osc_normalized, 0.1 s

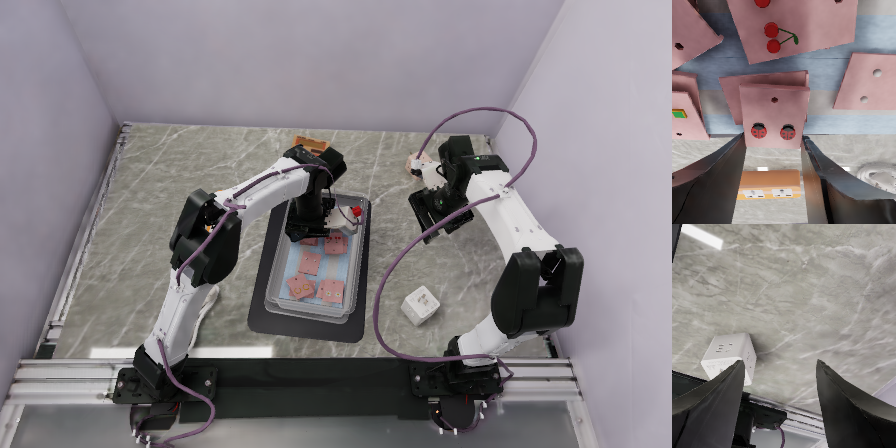R 293 -275 150, 22 11 -97, 43 -90 0, 56. L 336 36 80, -3 -9 -100, -98 17 1, 44. Camera -185 21 933, 53 -7 -84, -4 -100 7

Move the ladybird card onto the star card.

[0.000, 0.000, 0.000, 0.000, 0.000, 0.000, -0.35, -0.001, 0.000, 0.002, 0.005, -0.002, -0.003, 0.09]
